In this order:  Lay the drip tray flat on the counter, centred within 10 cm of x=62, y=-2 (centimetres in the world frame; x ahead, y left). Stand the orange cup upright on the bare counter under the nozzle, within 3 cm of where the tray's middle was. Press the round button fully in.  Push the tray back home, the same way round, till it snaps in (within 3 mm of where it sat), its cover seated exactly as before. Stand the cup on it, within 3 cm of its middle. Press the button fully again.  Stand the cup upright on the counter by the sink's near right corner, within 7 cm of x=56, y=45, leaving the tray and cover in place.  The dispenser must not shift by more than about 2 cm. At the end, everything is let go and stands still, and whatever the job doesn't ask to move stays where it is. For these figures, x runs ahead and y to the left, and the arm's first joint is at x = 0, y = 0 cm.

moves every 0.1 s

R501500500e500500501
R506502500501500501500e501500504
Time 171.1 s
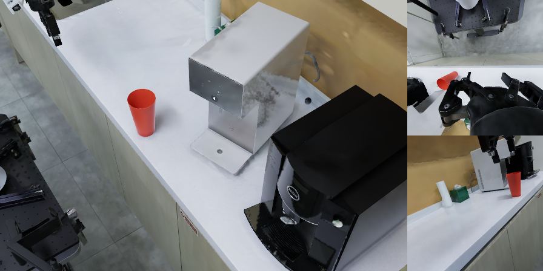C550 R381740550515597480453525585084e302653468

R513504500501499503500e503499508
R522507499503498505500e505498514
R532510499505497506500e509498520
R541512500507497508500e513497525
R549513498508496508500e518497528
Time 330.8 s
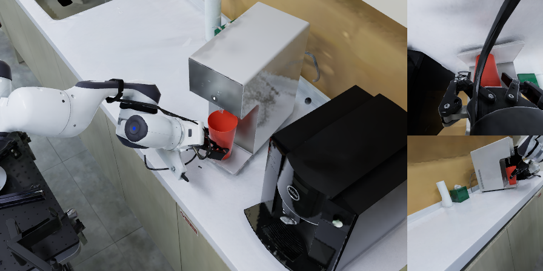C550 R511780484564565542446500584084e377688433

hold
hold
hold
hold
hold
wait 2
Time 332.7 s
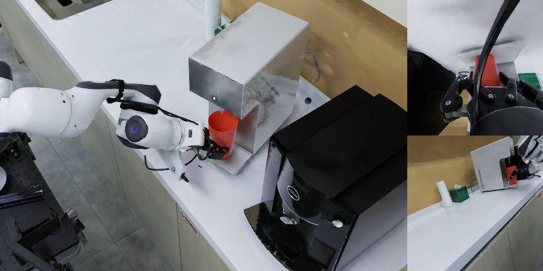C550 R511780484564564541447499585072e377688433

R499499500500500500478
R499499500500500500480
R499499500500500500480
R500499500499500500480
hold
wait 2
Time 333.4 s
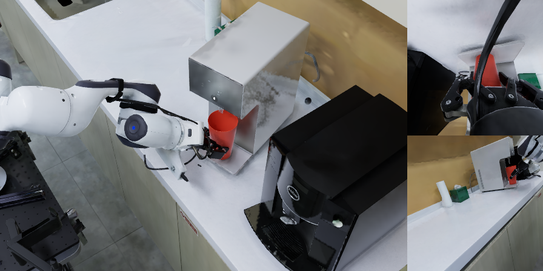C550 R511780484565565541447500585071e377688433

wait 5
R500494500
R499486500
R488485504
R476487509
R462491515
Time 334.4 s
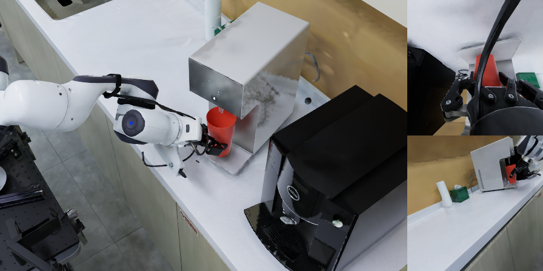C550 R509777485565565540447501585071e375685434

R453494516501501501490
R450496515
R449496516
R450495518
R452493519
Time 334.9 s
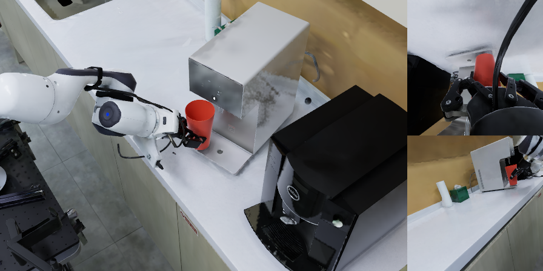C550 R492777492565565540448500585071e369679434

R456492524
R459492529501498499490
R463491532
R469491537501496499490
R474490540501495499490
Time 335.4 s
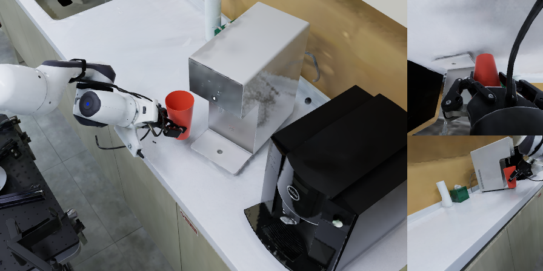C550 R478778503563566542445500583071e366675435

R478489543501494499490
R486489534501496498490
R488489537501495498490
R489489540501495498490
R488489546501494498490
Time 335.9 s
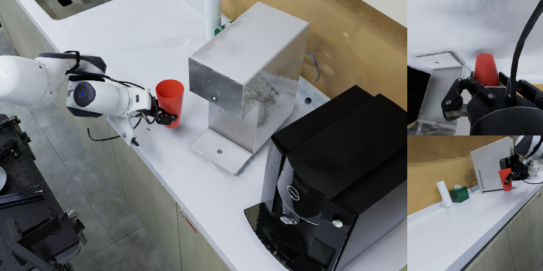C550 R470779516559566546439500579071e367674439

R492488539502495498490
R491488541502495498490
R490488542502494498490
R488488547502493498490
R492488539502495498490
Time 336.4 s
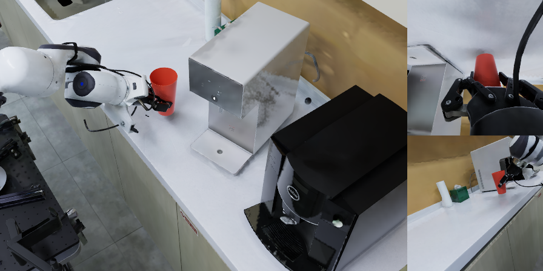C550 R464779530555566551432500574071e370674444

R491488541502495498490
R490489543502494498490
R488490547502493498490
R492490539502495498490
R491490539502495499490
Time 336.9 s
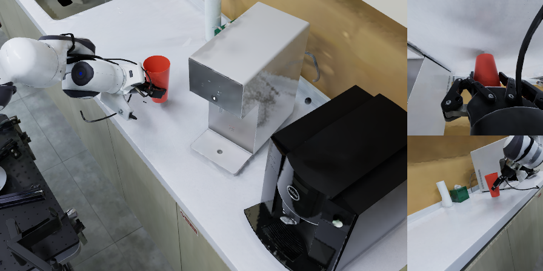C550 R458779544551566555427500568071e373674450

R490491541501495499490
R489491545501494499490
R493490538501495498490
R493489540502495498490
R491489541502495498490
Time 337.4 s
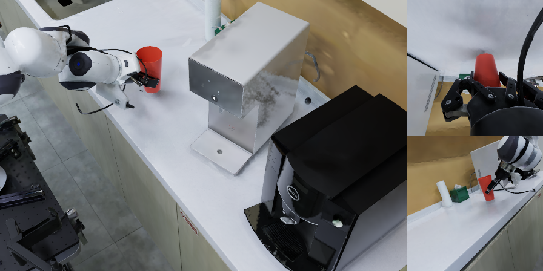C550 R451780557547567558422500562071e375674456

R488489545503494498490
R492489538503495499490
R490489540503495499490
R489490541503495499490
R485491546502494499490
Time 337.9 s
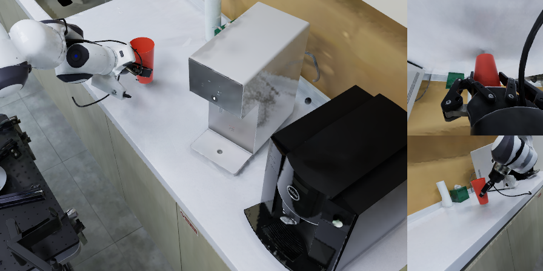C550 R443780569542566562417500556071e376674462

R489491539502495499490
R487490540503495499490
R485490540503495499490
R481491543503494499490e502501524
R486491537503495499490e501501521
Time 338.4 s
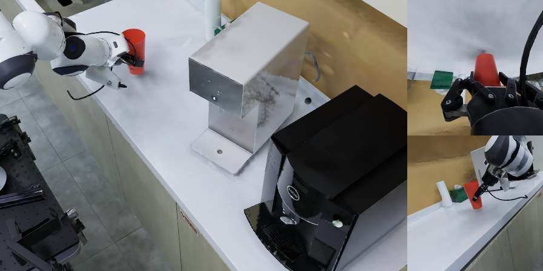C550 R435780580538566565414500550071e377674469

R484491539503495499490
R481489540503494498490
R477489544503493498490
R482489537503494499490
R479490537503494499490
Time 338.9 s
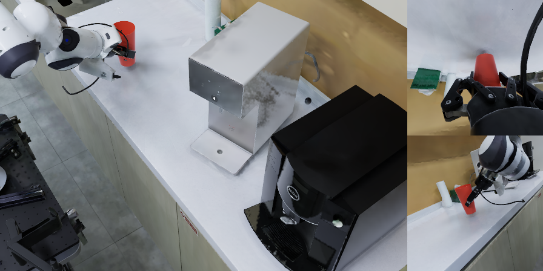C550 R425780592533566567410500544071e377674478

R478491537502494499490
R474492541502494499490
R479492535503495500490
R477492536503496500490
R475492536503495500490
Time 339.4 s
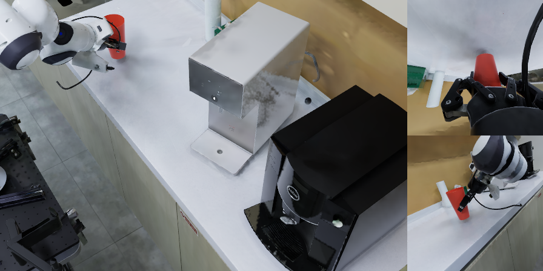C550 R415780602528566570407501537071e376674484

R472493539502495500490
R477493534502496500490
R476493536502495500490
R474493537502495500490
R471494539502494500490
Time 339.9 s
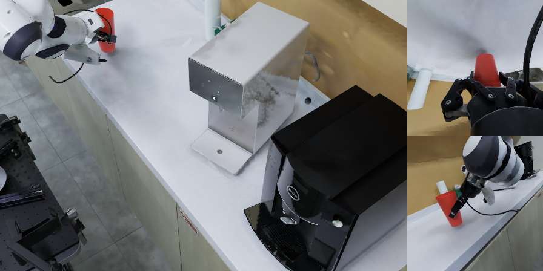C550 R405781611524566571405501532071e374674491

R477494534502495500490
R475495535502495500490
R474495536502494500490
R469496539502494500490
R475496534502494500490
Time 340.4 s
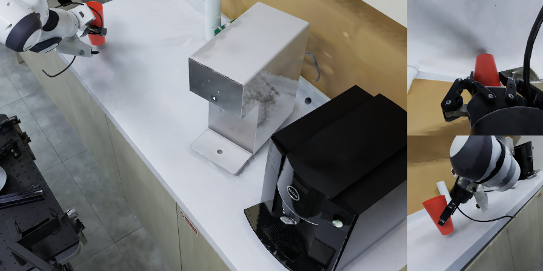C550 R394780621520566573403501526071e371675499

R473497536502494500490
R472498537502494500490e492507524
R469500541502493500490e491508527
R474500535501494501490
R473499535502494502490
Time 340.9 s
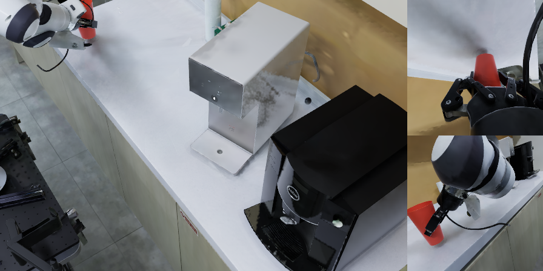C550 R382780632516565574402502519071e366675507

R476499532501494502490
R478500530501494503490
R480502527501495503490
R483506524500496503490
R485510521500496504490
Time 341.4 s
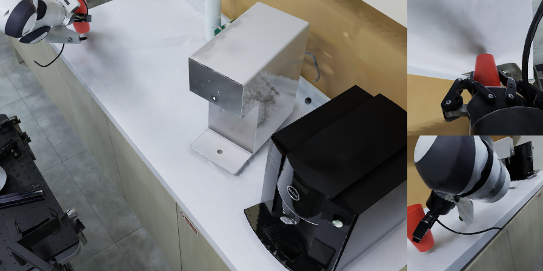C550 R376779638514564575401504515071e364676512

R487513519500497504490
R490515517500497504490
R493517515500497504490
R495517514500498504490
R496517513500498503490
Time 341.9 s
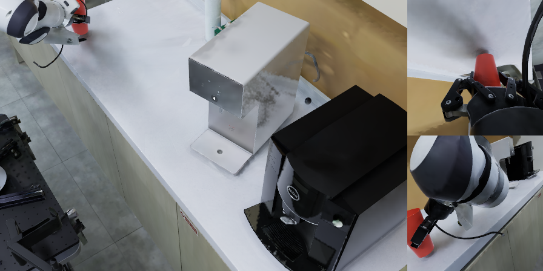C550 R374782639512565575401502515071e364678514

R496515513501497503490
R495512513501497502490
R495509513501497502490e507512507
R496506513502497501490
R495505513502497501490
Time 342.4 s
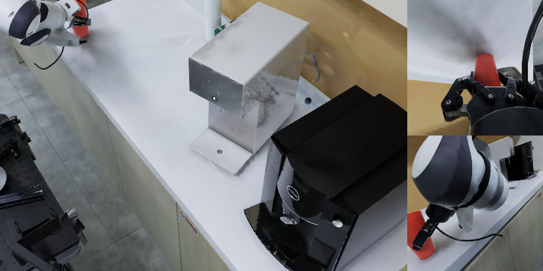C550 R374785639512566574401502515070e364679515

R494504513502497502490
R494504513502497502490
R496504511501498502490
R497504508
R498503505
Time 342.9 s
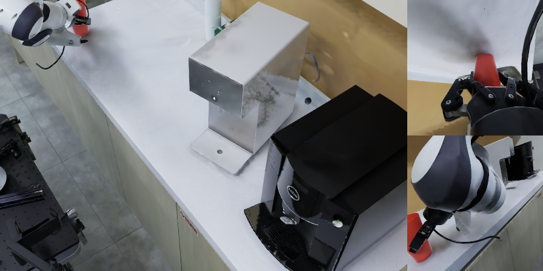C550 R373786642510565576401501513070e366681516

R499501503
hold
hold
R500499498
R499499498
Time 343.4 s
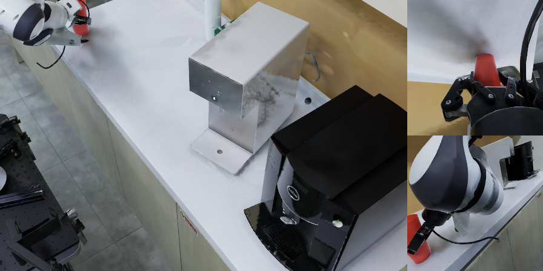C550 R373786643509565576401500512070e366682517

R500499497
R500499497
R500499497
R500499497
R500499497
R500499497
R500499497
R499499497
R499500497
R499500497
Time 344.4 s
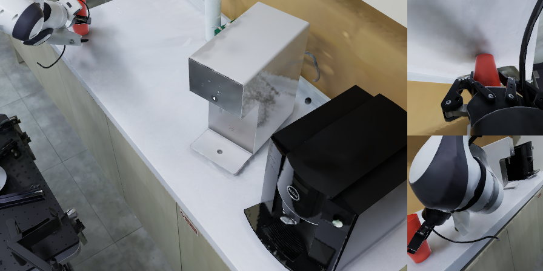C550 R373786643509565576401500512070e366682516

R499501498
hold
hold
hold
hold
R501499501501500500514
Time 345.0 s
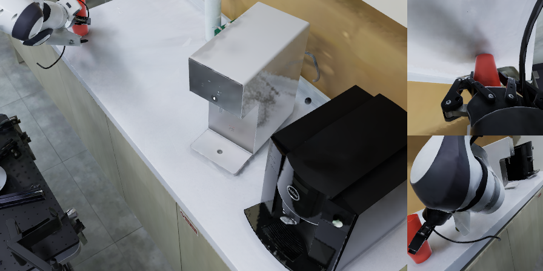C550 R372786642509565575401500512070e366681516

R501499501500500500513
R500498500500500500513
R500497498500500500508
R499494489
R498490479
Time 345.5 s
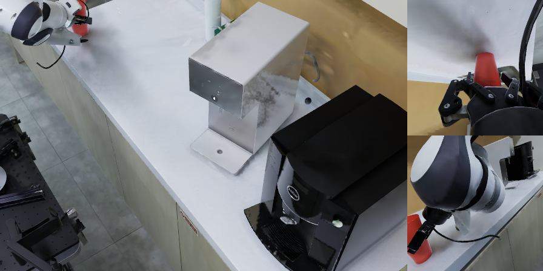C550 R373785641510565575401500512083e365680515

R496486469
R495483466
R495483467
R495485471
R495487479
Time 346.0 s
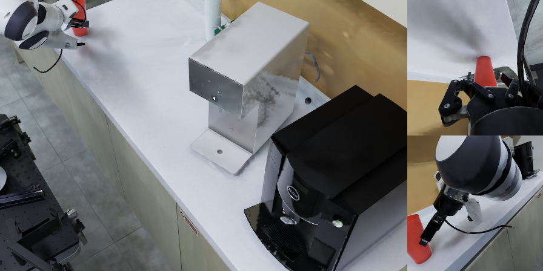C550 R372781631509566574401500512083e365674507

R495488484
R496488489
R497488491503500499500
R498487492503500499500
R498487493503500499500e495492491
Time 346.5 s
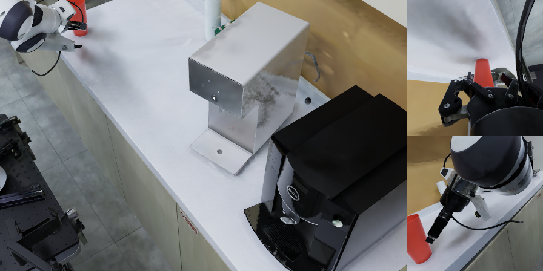C550 R371780626508567574401499512083e364671503

R499486493503500499500e494492491
R499487494503500499500
R500489496503500498500
R500490499503500498500
R499490502503500499500
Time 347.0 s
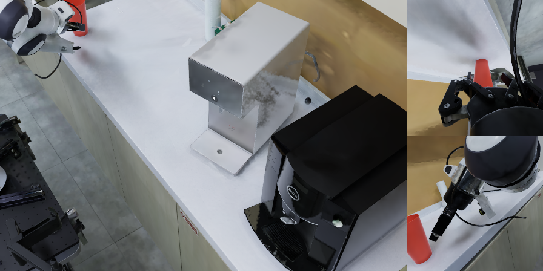C550 R370779623509567574401500512083e363669501

R500490504503500499500
R500489505503500499500
R500490505503500499500
R500491504503500499500
R501493503
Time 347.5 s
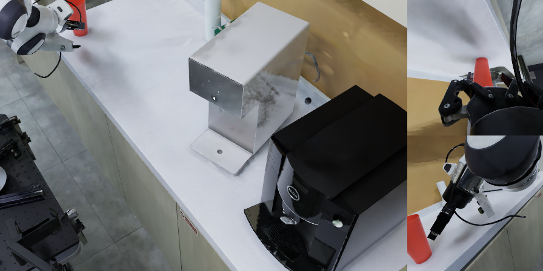C550 R370777624509566575401500512083e362669501

R501496502
hold
hold
hold
hold
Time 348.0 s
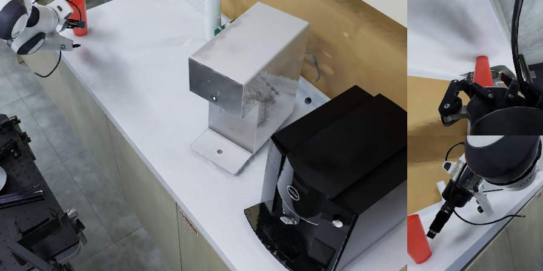C550 R371776624509565575401501512083e363669501

hold
hold
hold
hold
hold
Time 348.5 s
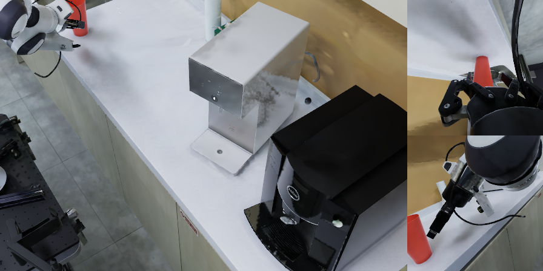C550 R371776624509565575401501512083e363669501

hold
hold
hold
hold
hold
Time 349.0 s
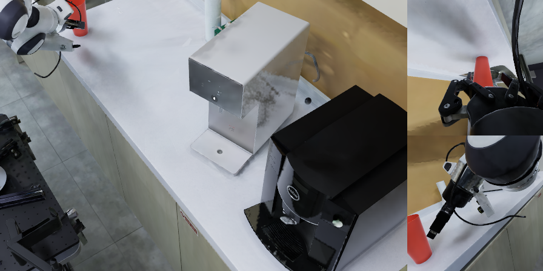C550 R370777624509565575401500512083e363669501

done
